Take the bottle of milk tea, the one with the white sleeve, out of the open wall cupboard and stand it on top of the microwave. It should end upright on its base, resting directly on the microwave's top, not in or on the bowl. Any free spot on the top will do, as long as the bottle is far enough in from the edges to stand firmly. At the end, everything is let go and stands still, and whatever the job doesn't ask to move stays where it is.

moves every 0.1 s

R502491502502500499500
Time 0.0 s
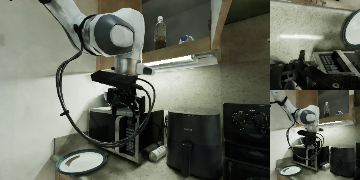C496 R489522366492594533414477546088e430432247

R504482505503501497500
R508464510506501494500
R511449513509502492500
R514432516511503489500
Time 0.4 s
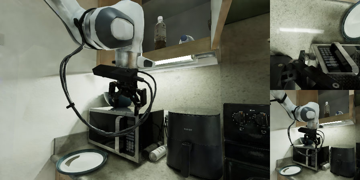C496 R491513370496592539414477545088e429432245

R516422516513504487500
R517416517514505486500
R518414517514505486500
R519415517514505486500
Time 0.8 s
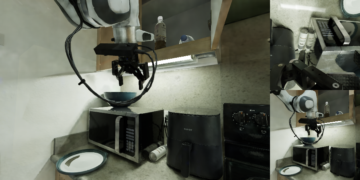C496 R496488376509585552412482544088e426434241

R520416518514505485500
R521417520513505485500
R521418522513505486500
R522418524513505486500
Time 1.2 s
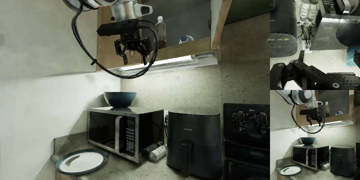C496 R501462382522573564411487545088e425434241

R523418526513505486500
R526420529513505486500
R527421532513506486500
R529421536513506487500
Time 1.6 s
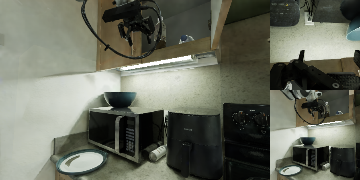C496 R506441388532561572412492546088e425433244

R529421538513505487500
R530422541514505487500
R532423543514505486500
R531431543512505488500
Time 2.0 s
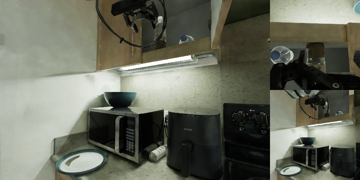C496 R514415399543543579413498549088e429431255

R529438542509504491500
R526449537506503494500
R523456533504502496500
R519467526502502498500
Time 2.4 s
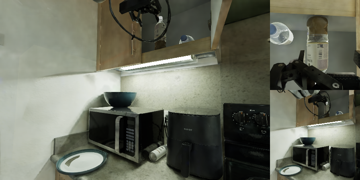C496 R520401409547534582413500550088e435430266

R515475520
R510484512
R507489506
R505494502
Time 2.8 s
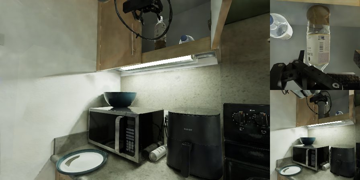C496 R523397413547533582413500550088e438430271

R503496500
R502498499
R502498499
R502498499
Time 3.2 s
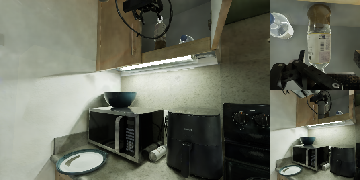C496 R523396413548534581414500551088e439430272

hold
hold
hold
hold
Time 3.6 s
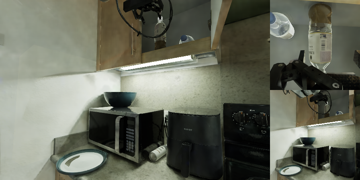C496 R524396413548534581414500551088e439430273

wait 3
R505503507
R511505515
R521509529
R530510540500501500500
R535508548
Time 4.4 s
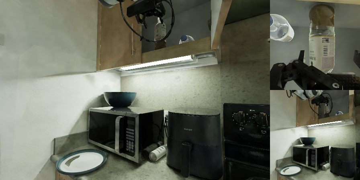C496 R528400419548536580414500552088e443432279

R537505553
R533500550
R529496545
R522493536
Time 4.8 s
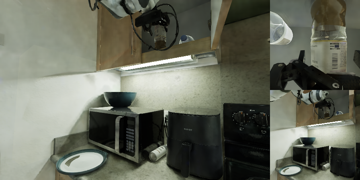C496 R537403431549536580415500552088e451436292

R517491529
R511491521
R507492515
R504493510
